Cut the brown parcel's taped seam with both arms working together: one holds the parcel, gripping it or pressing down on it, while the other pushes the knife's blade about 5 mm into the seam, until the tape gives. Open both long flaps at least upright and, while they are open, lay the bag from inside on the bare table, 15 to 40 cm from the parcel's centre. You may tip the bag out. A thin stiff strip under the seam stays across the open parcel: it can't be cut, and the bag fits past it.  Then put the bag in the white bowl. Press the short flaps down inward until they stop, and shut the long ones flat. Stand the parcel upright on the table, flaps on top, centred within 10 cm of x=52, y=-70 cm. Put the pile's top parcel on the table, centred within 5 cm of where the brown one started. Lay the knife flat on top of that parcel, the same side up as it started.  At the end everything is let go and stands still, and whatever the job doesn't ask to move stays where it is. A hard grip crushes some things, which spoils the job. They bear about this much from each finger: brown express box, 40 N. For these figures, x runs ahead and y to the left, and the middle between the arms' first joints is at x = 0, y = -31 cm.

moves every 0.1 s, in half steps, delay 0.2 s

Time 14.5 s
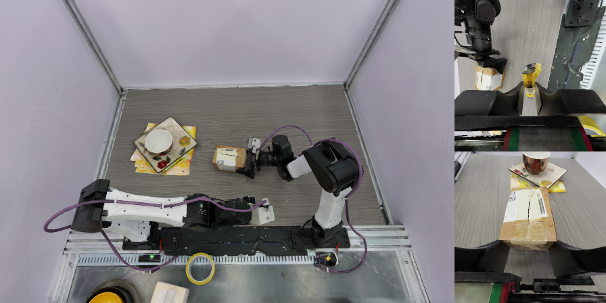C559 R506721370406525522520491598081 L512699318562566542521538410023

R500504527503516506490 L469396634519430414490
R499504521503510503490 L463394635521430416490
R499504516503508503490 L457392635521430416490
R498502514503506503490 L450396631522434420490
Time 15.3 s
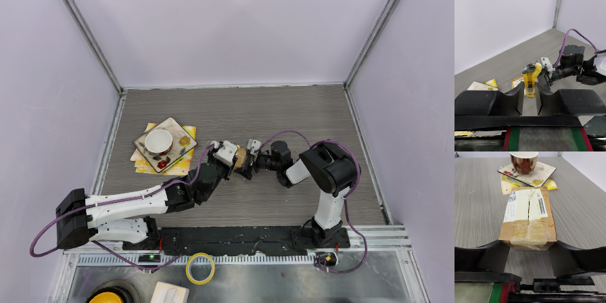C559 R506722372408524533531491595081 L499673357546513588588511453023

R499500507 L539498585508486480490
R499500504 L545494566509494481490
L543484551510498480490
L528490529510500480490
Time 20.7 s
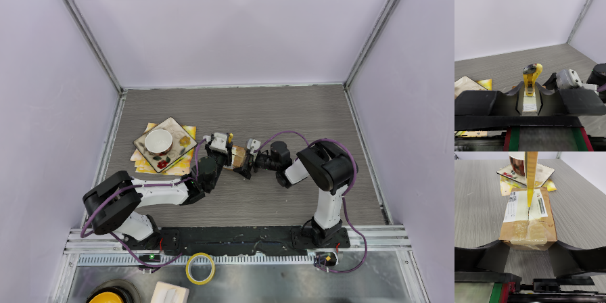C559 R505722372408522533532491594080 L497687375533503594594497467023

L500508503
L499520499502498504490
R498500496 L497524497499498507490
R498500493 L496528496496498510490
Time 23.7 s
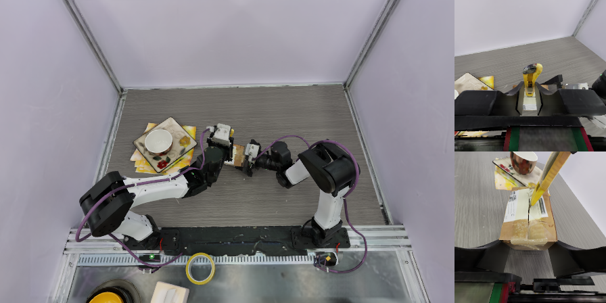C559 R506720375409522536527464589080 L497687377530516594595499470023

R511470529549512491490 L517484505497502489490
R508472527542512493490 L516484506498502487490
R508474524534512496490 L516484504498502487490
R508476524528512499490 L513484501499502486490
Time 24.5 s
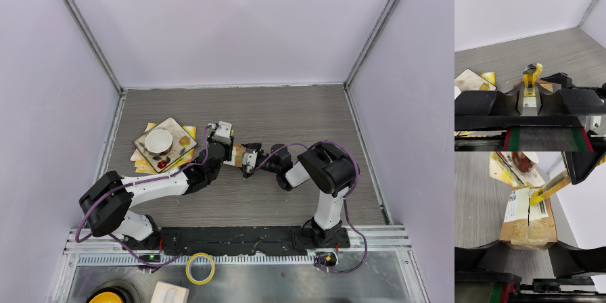C559 R507718377411520540521440577080 L496689378529523593595501470023

R506484517511510502490 L506464479505502488490
R506488514509508502490 L506466479504502490490
R505492510504506501490 L508474480502502491490
R503496506 L505482486503502494490
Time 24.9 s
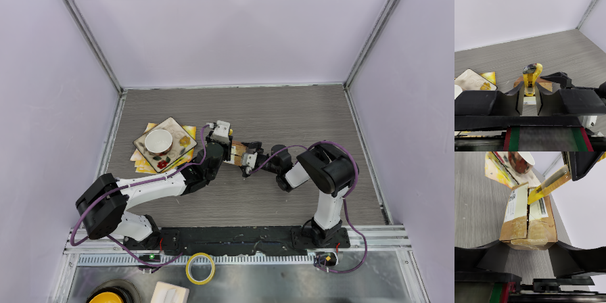C559 R507716378412517543523436573080 L496687376530522593595499470023

L504484493503500494490
L504482496504500493490
R498504496 L505482494504500493490
R498504496 L505480494505500491490
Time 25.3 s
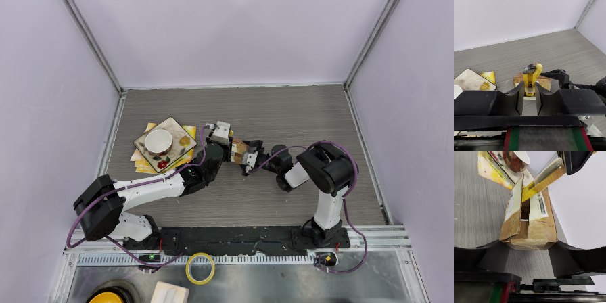C559 R508715379413515546526434571080 L496686375530523593595499469023

R498504496 L504482496504500493490
R500504497 L503484497504500493490
R500504497 L500488500503498494490
L501494501
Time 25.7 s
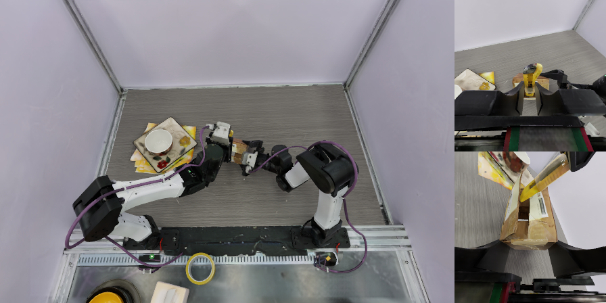C559 R508715379413515546526434571080 L497685374531522593595498469023

R499504499
hold
hold
hold
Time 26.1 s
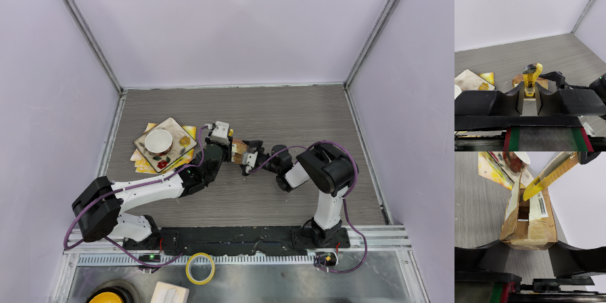C559 R508715379413516546526434571080 L497684374531520593595496469023

hold
hold
hold
hold
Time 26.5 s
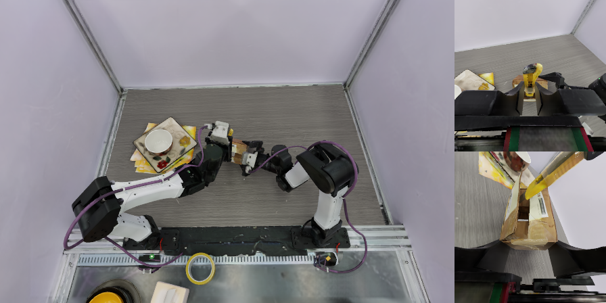C559 R508716379413516546525435572080 L497683374531519593595495469023

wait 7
L497502494
L494502492
R499500499497500500490 L492502488
R498504496493500502490 L489500482500498500490
R498506493485500505490 L485504475
R497506492478500507490 L482508467
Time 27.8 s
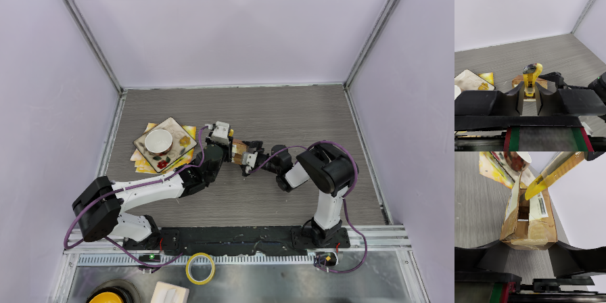C559 R508716379413517546525435572080 L497684374531520593595496469023

R497506489471500511490 L477514468
R495504490467500513490 L478516471
R494496492469500513490 L479512475
R494490497474502514490 L482510475499500504490
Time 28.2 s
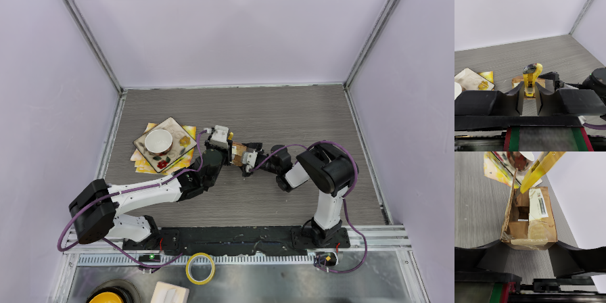C559 R508718377412519543526443578080 L497683370531518593595495469023

R497486500482502511490 L485510481
R501486501488502508490 L485514486497500506490
R502486504493502505490 L484518491496500507490
R502486504496502504490 L486520492496500507490
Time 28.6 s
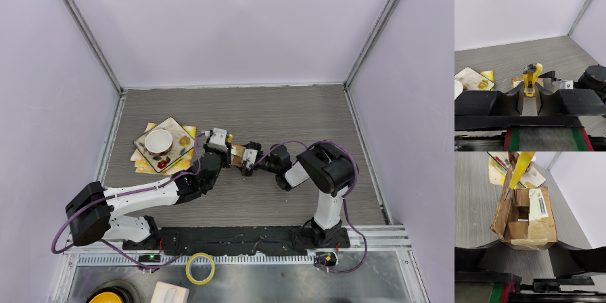C559 R507719376411520541527453584080 L496682368532517593595494469023

R503484506 L486518492496500507490
R503484506 L486518492497500506490
R503484506 L487516493
R502486507 L491512495
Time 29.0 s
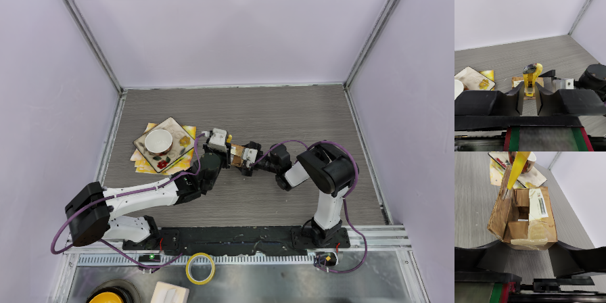C559 R506719376411521540528455585080 L496682368532518593595495469023

R502490507 L496506499
R499494504
R500496503
hold
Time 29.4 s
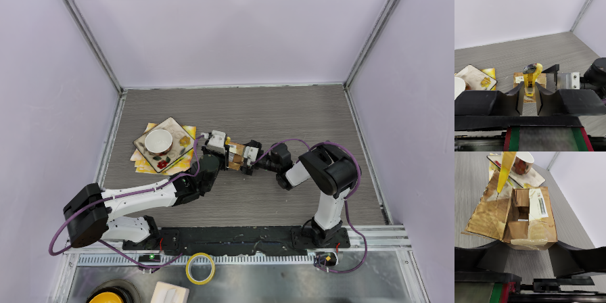C559 R507718376411520541529456585080 L494684367531519593595496469023

hold
R495504487476500508490 L503480506503500497490
R492510476450500516490 L507462510507500495490
R490510469436498520490 L512452514511500494490
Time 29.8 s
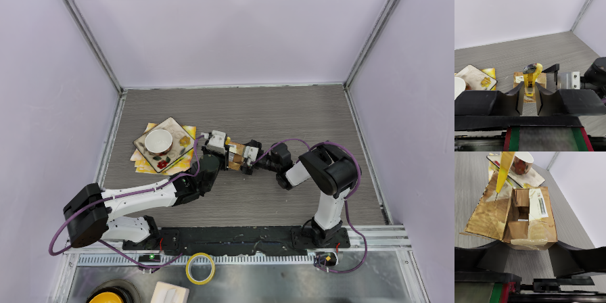C559 R507718376411520541529456585080 L494684367531519593595496469023

R490510469432498521490 L515442516515500492490
R492508468434498521490 L518436522519500488490
R490508466434498521490 L522430526522500485490
R491508465433498520490 L522434529523500483490
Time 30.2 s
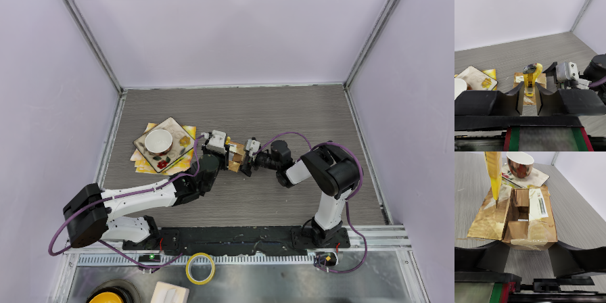C559 R506718374409521536533481593080 L494683367532518593595497468023

R491506465434498518490 L521442533524500486490
R492504468434498518490 L518456533522498488490
R493502466433498520490 L515466531519500488490
R495504470438498517490 L512476525519500488490
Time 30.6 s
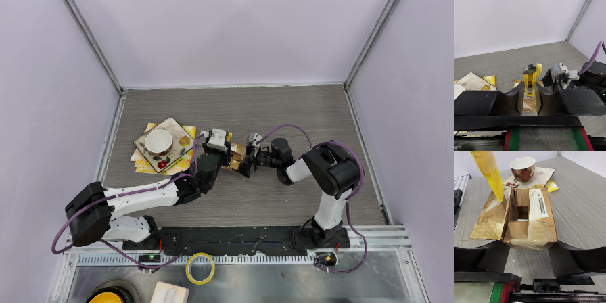C559 R504717371407521531533512594080 L496678369532509594595496468023

R496506475444498514490 L509484519519500488490
R496512480459498509490 L505506510517500494490
R498516485472498504490 L503526503513502498490
R501522487482498499490 L500522503508502500490
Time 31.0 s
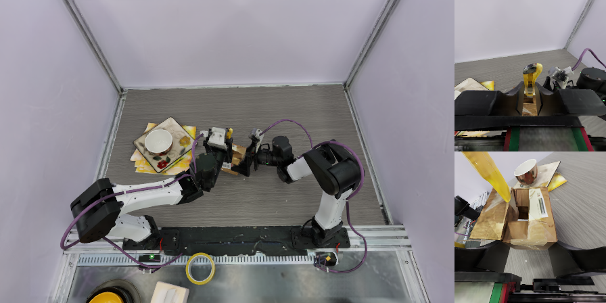C559 R504715368405519526531537587080 L497677372531501595595494469023

R501522490487498499490 L502512504507502498490
R501524493491498498490 L505496507506502497490
R501524493491498498490 L506494505506502497490
R503522494493498496490 L506498505
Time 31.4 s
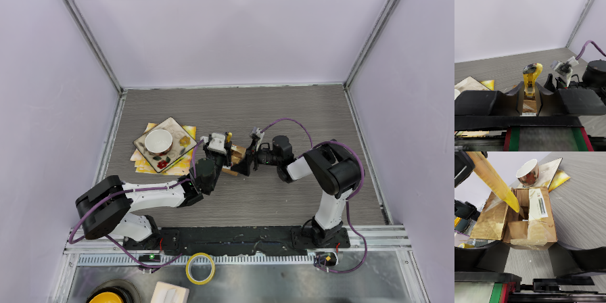C559 R503715367405519524530544585080 L496681372531499595595495469023

R501516496 L506500505
R501508499 L506502505
R501504499 L504502504
R501504499 L504502504
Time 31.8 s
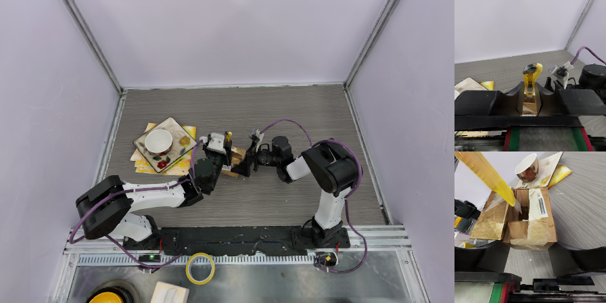C559 R503717367405520523530546584080 L496681372531498595595495469023

L503500503
hold
hold
hold
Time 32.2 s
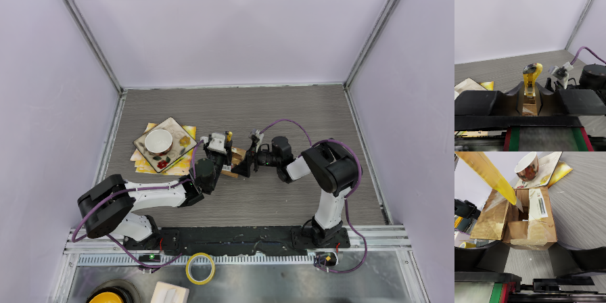C559 R503718366405521523530547583080 L497681372531497595595495469023

hold
hold
hold
L499506504
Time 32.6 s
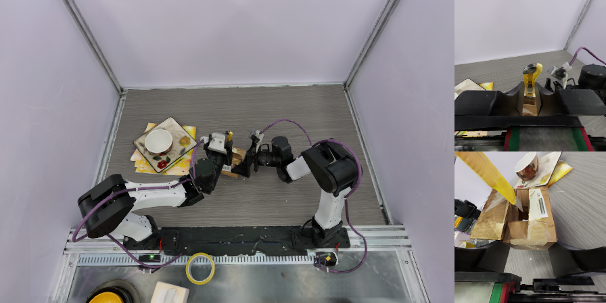C559 R504718366405521523530547583080 L497681372532497595595495468023

L502510507
L499514510497500500490
L500514511
L500510508
L503510508
L505510507
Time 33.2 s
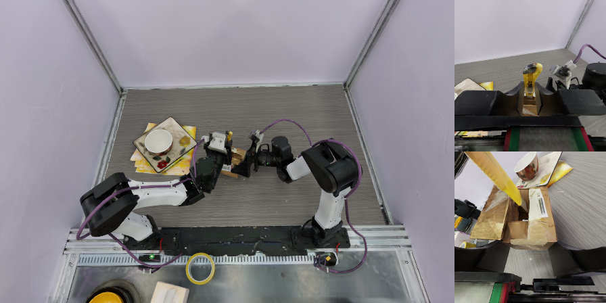C559 R504718366405521523530547583080 L497683374532498595595496468023

L502510507
L500504506
hold
L501494501
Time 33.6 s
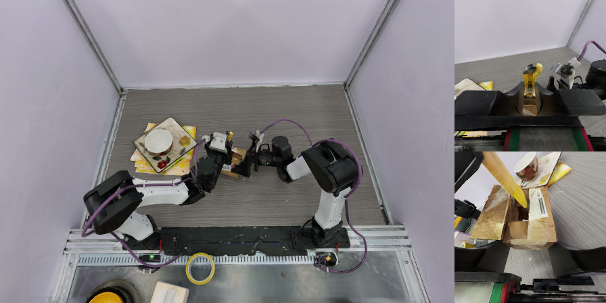C559 R504718367405521523530547583080 L497685375532499595595497468023

L503494500
L503494500
L503496500
hold
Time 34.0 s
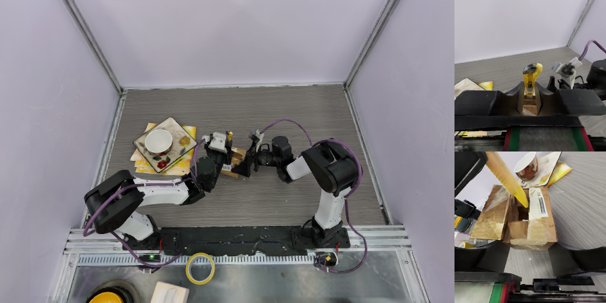C559 R504718367405521523530547583080 L497686375532499595595497468023

hold
hold
hold
hold
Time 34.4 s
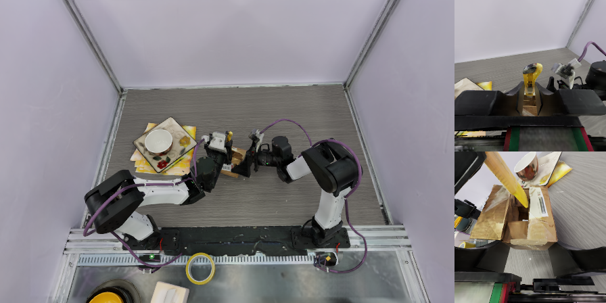C559 R504718367405521523530547583080 L497685375532498595595495468023

L501500501500500503490
L504502501
L504498504
L506492508
L507492510499500504490
L509496511496502507490
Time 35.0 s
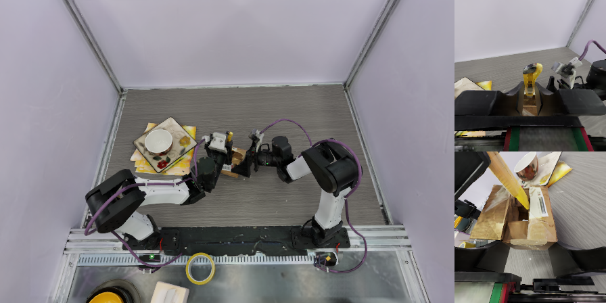C559 R504718367405521523530547583080 L497686376532499595595496468023

R500500503507500498490 L514482526495502506490
R502502507511500497490 L519468542494502503490
R503504511522500493490 L521468554492500500490
R505504515534500490490 L521480557490500499490
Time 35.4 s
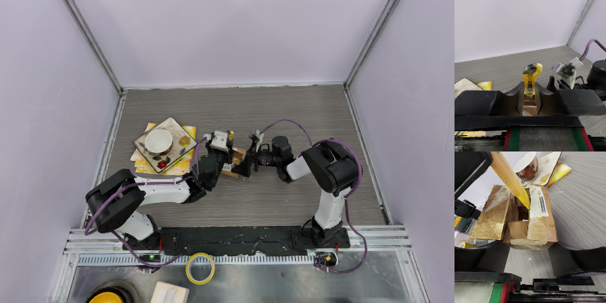C559 R504718367405521523530546584080 L498685377533501595594497467023

R505504518539502487490 L515498546486500498490
R507504522543504486490 L509504535484500494490
R506502517539504487490 L500494530487498491490
R505500513535502489490 L496482531490496488490
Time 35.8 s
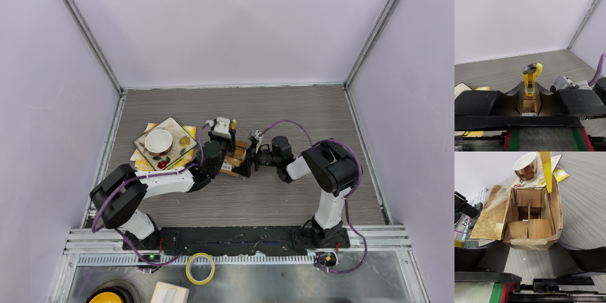C559 R504718368406522525531533589080 L500682385531503595595493469023

R505498507525502493490 L497480524494498489490
R504498501515502495490 L501484517495500493490
R504498498511504497490 L503490508
R504498498507504498490 L506490505
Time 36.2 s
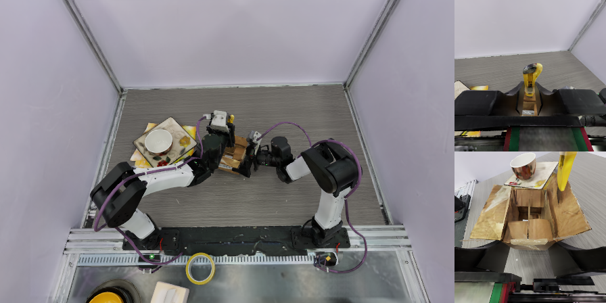C559 R504719371407523528532519593080 L499682389529506595595487472023

R504498498504504498490 L505488507
R506496497 L503486506
R504496498 L503488506
R503498497 L500494503
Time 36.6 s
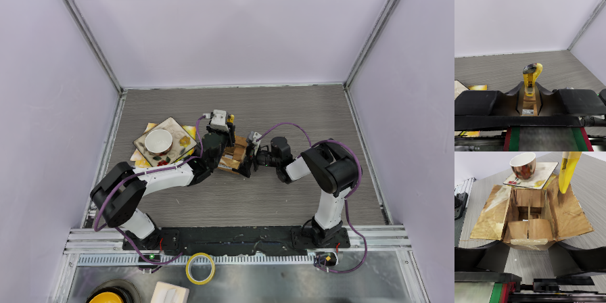C559 R505719371407523528532516593080 L499682390530507595595486471023

hold
hold
hold
hold
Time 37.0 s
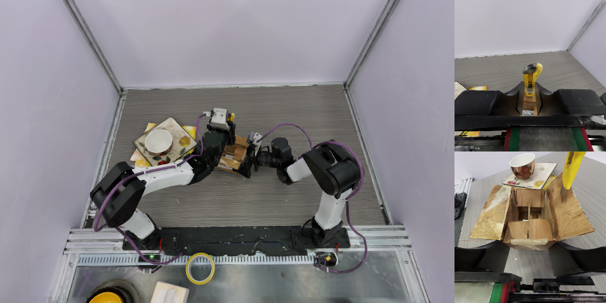C559 R505719370407523530534515593080 L499681390530507595595486471023

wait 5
R502500510518500495490 L491500489489504476490
R505498518535500489490 L484502479478510453490
R505500518539500487490 L455508478475508444490
R506502514538500486490 L431518477475506447490
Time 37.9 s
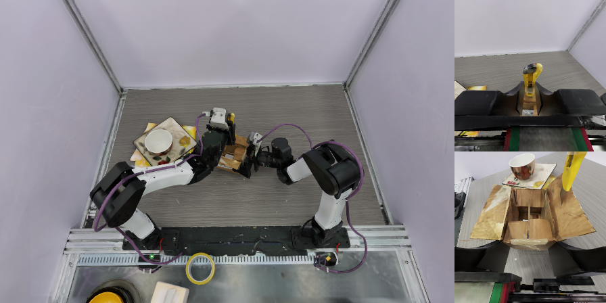C559 R505719371407522531534512593080 L499681390531508595594481471023

R505502510527500492490 L450544478480506465490
R503500508517500494490 L479562481482506481490
R502496507510500498490 L508572480487510493490
R502498504 L512572484490508496490
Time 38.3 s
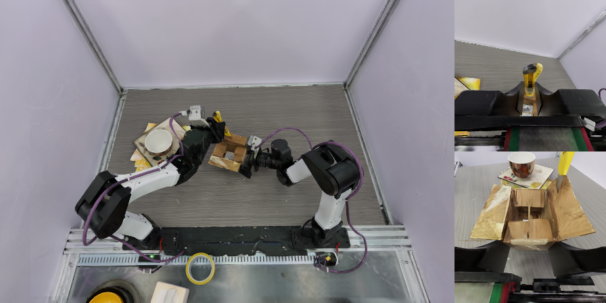C559 R506719372408523533533496594080 L489680390532508594587458474023

R502498504 L508578486492506500490
R502500504 L502582486492502503490
L509560484493502502490
L518538481
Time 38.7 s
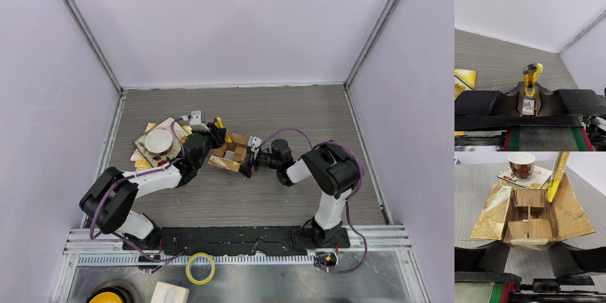C559 R506719372408522533533493594080 L490689389534513593586455475023

L525524479497502500490
L527524476497500503490
L518506481
L507482487501494501490
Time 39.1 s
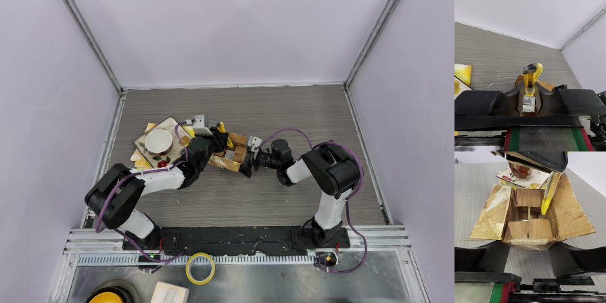C559 R506719373409522534533492594080 L493694387536516592585455474023

L500462492504492501490
L497450492506492500490
L508432488507494498490
L516426488507496498490
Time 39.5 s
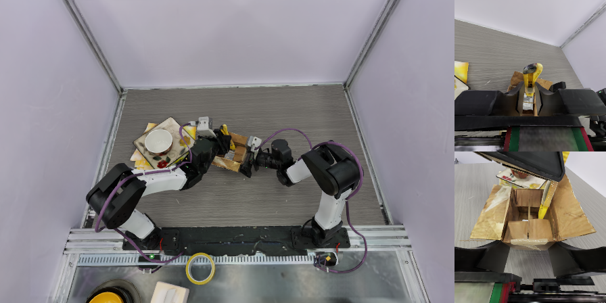C559 R506719373409522534533492594080 L495694386536517592586456475023

L521444486506498508490
L516470485505498518490
L498490479504498534490
L482496475506498546490
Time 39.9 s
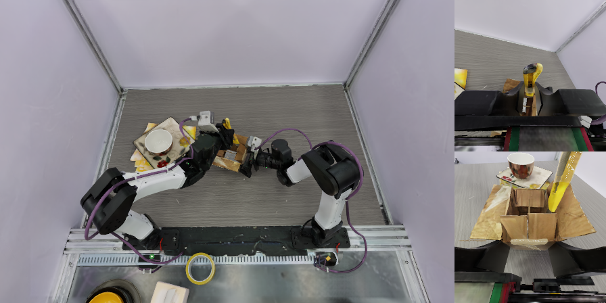C559 R506719373409522534533492594080 L499683385535513593586456473023

L473486470509498552490
L472472469515498552490
L482480472515496555490
L492496476511496559490
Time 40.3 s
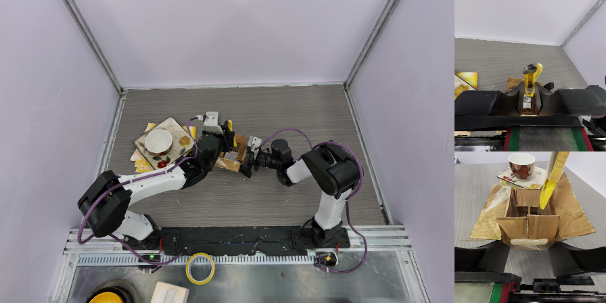C559 R506719373408522534533492594080 L498682382534517592592472471023

L505502483512496555490
L512502487513496550490
L511522488514496543490
L507538490514496538490
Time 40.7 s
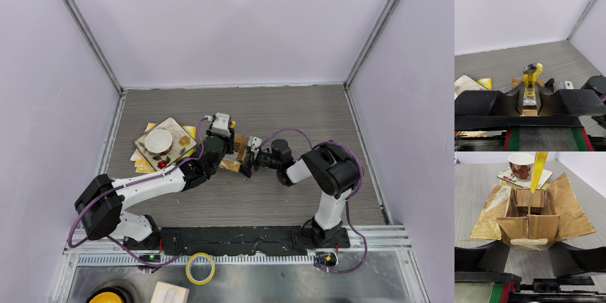C559 R506719373408522534533492594080 L500678378532517593595495468023

L501552487513496533490
L497564486511496529490
L494572486507494531490
L493572490505494530490
